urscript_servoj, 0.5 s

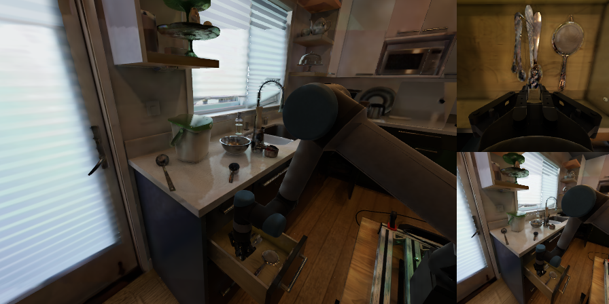R joints -181 -28 105 -167 -90 90, 564 130 -258, 0 0 -100, -100 1 0, 21. Camera 238 585 432, 62 -69 -37, -74 -67 2
servoj([-3.1511, -0.4895, 1.8323, -2.9105, -1.5665, 1.5686])
rq_move(191)

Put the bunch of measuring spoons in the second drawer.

servoj([-3.1511, -0.4370, 1.8033, -2.9370, -1.5666, 1.5692])
rq_move(254)
